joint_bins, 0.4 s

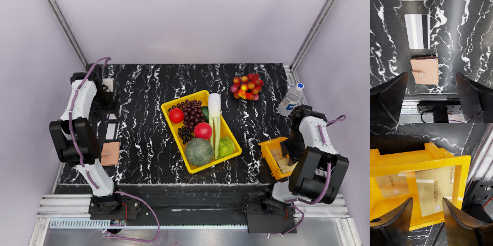R joints -20 81 54 -67 20 54, 167 -400 87, -17 -30 -94, -94 -25 25, 42. L joints 7 104 91 -67 2 7, 341 350 140, 18 -1 -98, 1 -100 1, 71. Camera -172 14 963, 50 1 -86, 0 -100 -1

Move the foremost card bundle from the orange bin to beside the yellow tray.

129 130 125 133 128 129 120 128 128 128 128 128 128 207
